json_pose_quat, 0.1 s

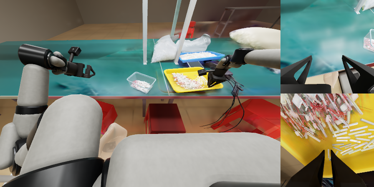R 515 -410 14, 0 -1 -100, 96 -27 0, 16. L 520 381 133, 69 -15 -70, -21 -98 0, 89. Base. Camera 63 63 424, 69 0 -72, -1 -100 -2
{"right": {"position": [0.515, -0.410, 0.014], "rotation": [0.001, 0.797, 0.604, -0.004], "gripper": 0.016}, "left": {"position": [0.520, 0.381, 0.133], "rotation": [0.041, 0.918, -0.098, 0.383], "gripper": 0.089}, "base": [0.000, 0.000, 0.000]}

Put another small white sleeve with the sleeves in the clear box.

{"right": {"position": [0.516, -0.410, 0.011], "rotation": [0.001, 0.797, 0.604, -0.003], "gripper": 0.000}, "left": {"rotation": [0.042, 0.918, -0.099, 0.382]}}
